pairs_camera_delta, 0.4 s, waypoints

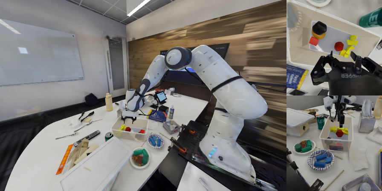R -144 268 808, -13 92 36, -99 -9 -15, 76. Camera 649, 3 -94 -34

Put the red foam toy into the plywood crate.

position x=-10 y=+80 z=+32 rotation rx=+0.0 ry=+0.5 rz=-0.1
